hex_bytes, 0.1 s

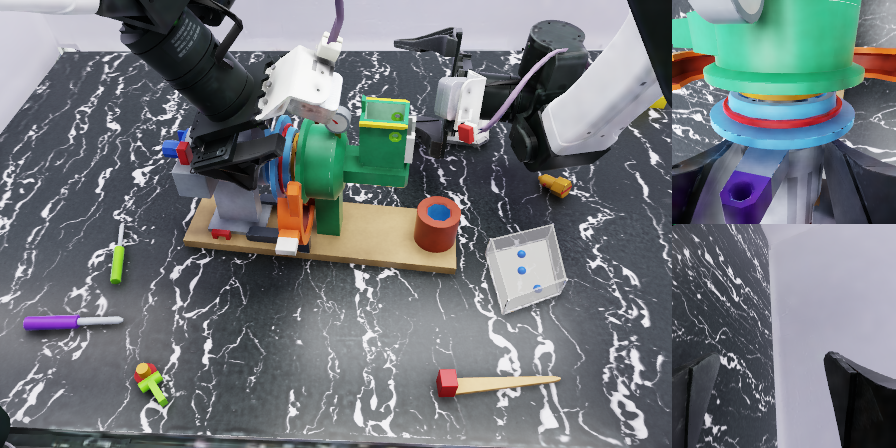R 77 377 595, -98 -1 20, 8 -94 34, 90. L -92 363 430, 49 86 16, -13 26 -96, 62. Camera 483, -1 74 67, 100 2 0

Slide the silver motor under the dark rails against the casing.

80080080080080080000E800800800800800800C48
